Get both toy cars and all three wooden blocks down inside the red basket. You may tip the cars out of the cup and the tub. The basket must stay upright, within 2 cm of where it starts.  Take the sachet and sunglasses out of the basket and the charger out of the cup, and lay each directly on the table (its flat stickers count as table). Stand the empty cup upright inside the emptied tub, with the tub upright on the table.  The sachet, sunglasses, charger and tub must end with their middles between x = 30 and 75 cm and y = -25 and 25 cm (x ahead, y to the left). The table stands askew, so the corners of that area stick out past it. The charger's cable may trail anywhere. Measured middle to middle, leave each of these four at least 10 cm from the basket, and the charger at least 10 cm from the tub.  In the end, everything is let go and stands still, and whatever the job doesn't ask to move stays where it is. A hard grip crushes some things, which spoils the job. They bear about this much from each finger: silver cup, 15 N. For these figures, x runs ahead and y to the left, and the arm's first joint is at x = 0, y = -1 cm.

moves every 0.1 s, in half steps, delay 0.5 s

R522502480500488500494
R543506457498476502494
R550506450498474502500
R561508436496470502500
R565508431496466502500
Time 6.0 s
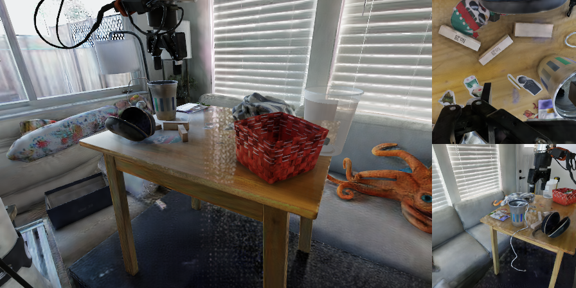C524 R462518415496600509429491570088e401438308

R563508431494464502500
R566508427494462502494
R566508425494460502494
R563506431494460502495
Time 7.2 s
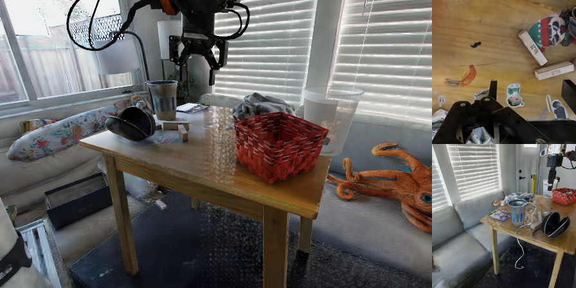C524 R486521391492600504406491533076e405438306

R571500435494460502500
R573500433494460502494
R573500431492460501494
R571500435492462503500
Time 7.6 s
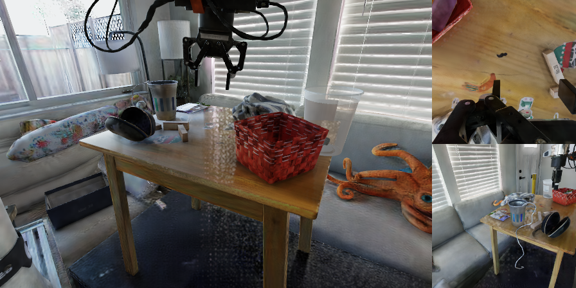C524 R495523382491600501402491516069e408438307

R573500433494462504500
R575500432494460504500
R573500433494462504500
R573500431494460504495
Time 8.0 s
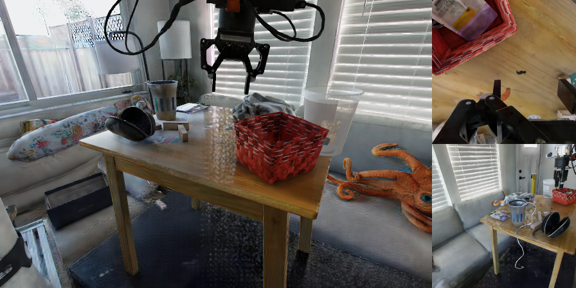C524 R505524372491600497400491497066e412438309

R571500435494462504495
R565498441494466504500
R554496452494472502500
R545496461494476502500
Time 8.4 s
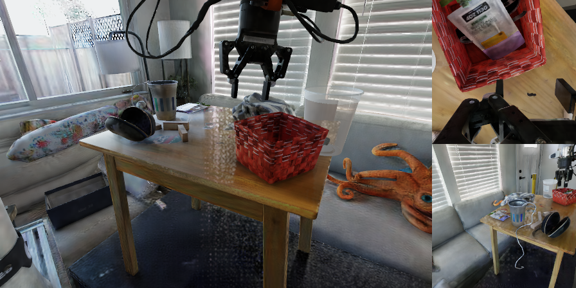C524 R515525363491599494403490479063e416439311

R539494467494480502500
R534494471496482502500
R530492474496486502500
R526492476496488502500
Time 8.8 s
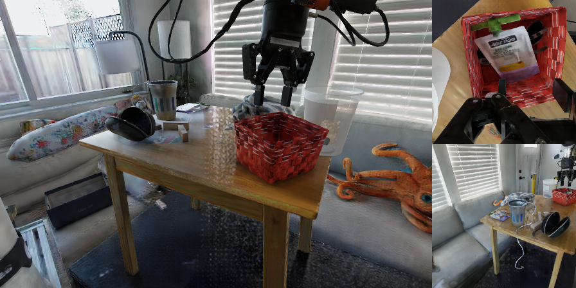C524 R524526354491599491408489463058e421440313

R524492476496488502500
R522492478496488502500
R522494478496488502500
R520494479496490502500
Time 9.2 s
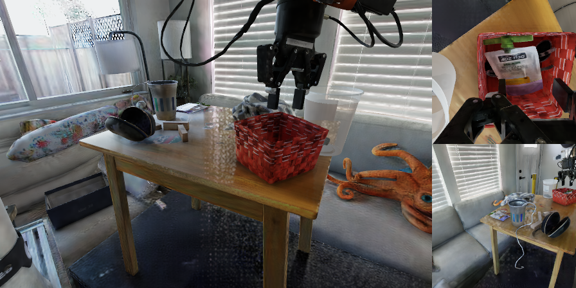C524 R529527350492599489412488455058e423440314

R515492483498494502500
R513492487
R511492489
R509492491
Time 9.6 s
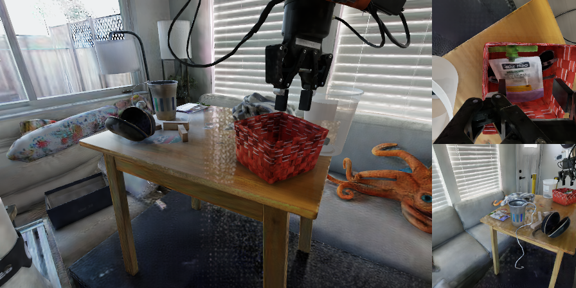C524 R531527347492599488414487450058e425441315

R507492492
R507492492
R504492494
R504494496
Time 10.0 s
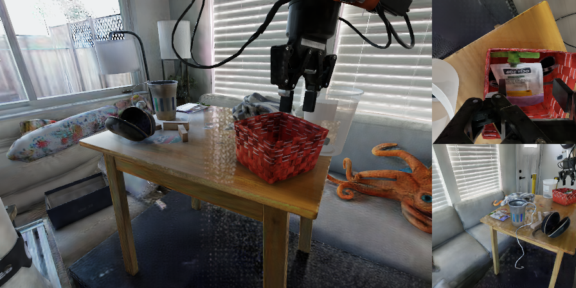C524 R533527346493599487415487449058e426441316

R502498498
hold
hold
hold
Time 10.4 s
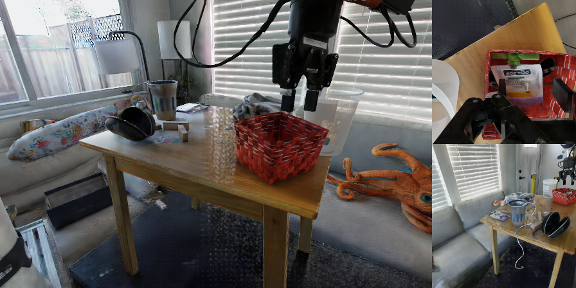C524 R533527345492599487416487448058e426441316

hold
hold
hold
R492522497492498501500
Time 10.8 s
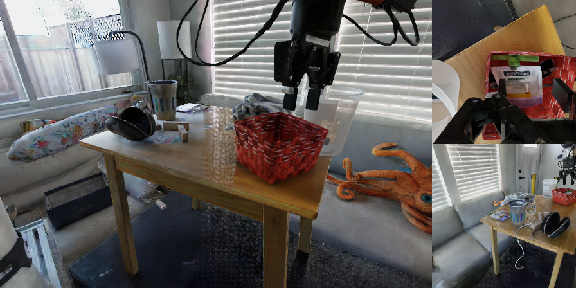C524 R534526345492599487416486448058e427441316

R488542497486496503500
R486548499486496503500
R484554503490498501500
R488550503494500500500
R492542501
R494536502
R496530504500502494500
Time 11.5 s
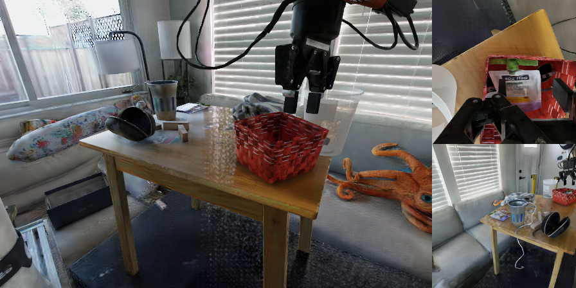C524 R533528344491598483417483447058e427442317

R496528504500502494500
R496528502500504494500
R496528502500504494500
R498528502502504494500
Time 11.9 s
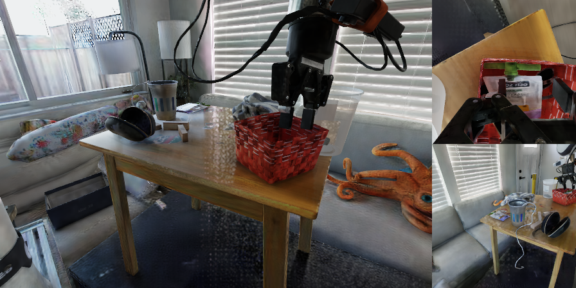C524 R532535343489597479418479446058e429442318

R498524504502504494500
R500518504502504494500
R500512504502504494500
R500510504502504494500
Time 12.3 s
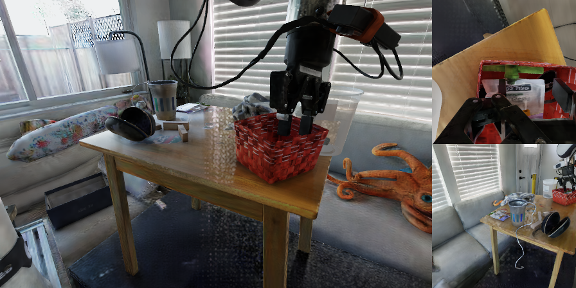C524 R531538342489597478419478446058e429442318

R500510504502504494479
R500510504502504494479
R498508504502504496482
R496504502500502496489
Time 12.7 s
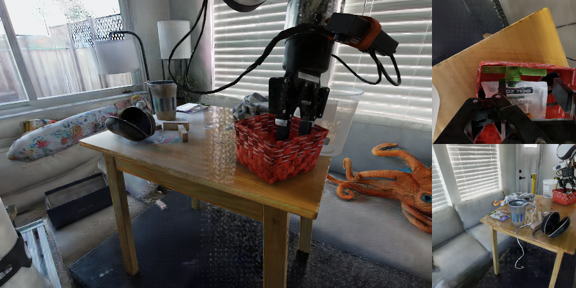C524 R531540342489597478419479446058e429442318

R496504502500500498490
R496502502500500498490
R494502502
R496502502
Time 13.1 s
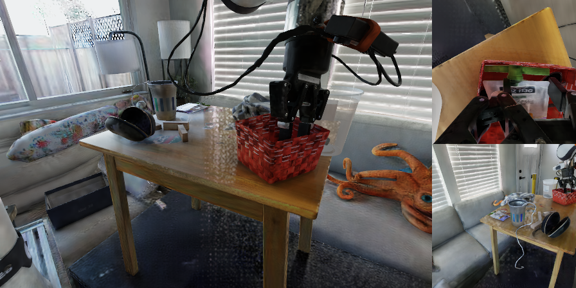C524 R531540342490597479418480447048e429442318

R496502502
R496502502
R496502502
hold
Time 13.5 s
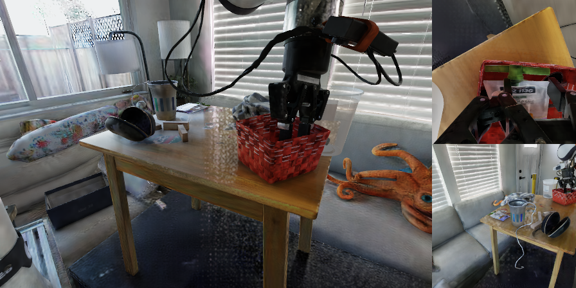C524 R532541343491597479417481447047e429442318

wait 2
R498462500
R498424500
R498380500
R504344498
R485338507
R463346515
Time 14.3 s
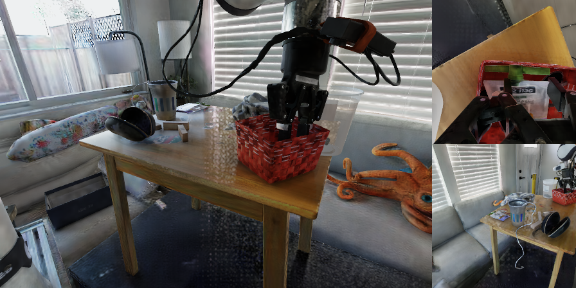C524 R531541343492597479417482447047e428442318

R440394527502504498490
R423436534502510496490
R421468534502514496490
R426490528506524494490
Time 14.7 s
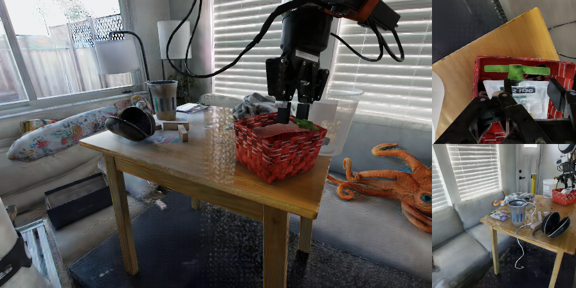C524 R530529343491597479417481448047e425441316

R432496523511536491490
R442498520515544487490
R448496522519548483490
R450496524521550484490
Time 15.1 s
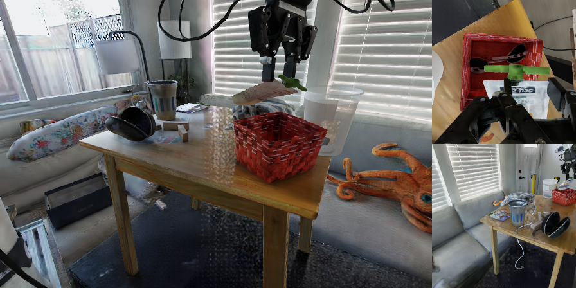C524 R522514348492598481415483449047e419439312

R450496524523550484490
R452496524523550484490
R454496525523550482490
R454494523523552482490
